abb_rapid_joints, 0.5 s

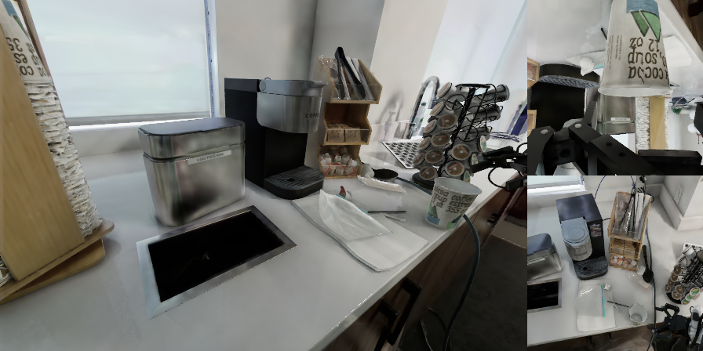R joints -3 -5 -59 -145 52 102 -145, 335 -199 139, 54 69 -47, -79 62 0, 88. Camera 270 487 329, 74 -53 -42, -57 -82 4
MoveAbsJ [-2.5,-5.0,-59.3,-144.9,51.9,102.1,-144.7], vmax, fine, tool0;
g_MoveTo 87.9;

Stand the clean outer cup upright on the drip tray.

MoveAbsJ [-1.9,8.3,-59.0,-143.7,61.0,98.0,-154.4], vmax, fine, tool0;
